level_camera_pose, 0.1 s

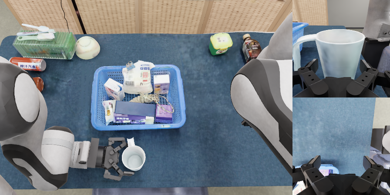R 265 547 230, 1 100 -3, 2 -3 -100, 85. L -47 795 130, 97 24 -5, -5 1 -100, 85. Camera 846, 0 90 43, 100 0 0
R566637308501600497502497400085 L488699283597524495495501400085

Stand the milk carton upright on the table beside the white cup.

L481696281597523495494501400085
